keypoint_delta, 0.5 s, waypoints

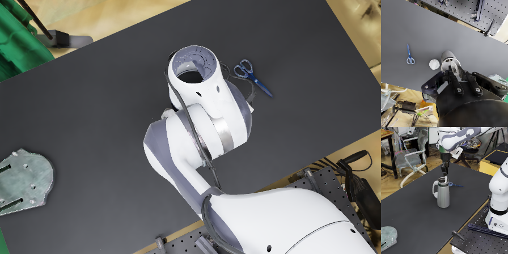R 7 868 222, 1 100 -1, -72 0 -70, 21. Camera 1161, 0 97 23, 100 0 0

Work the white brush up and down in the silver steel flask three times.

R498511504484501485513501514
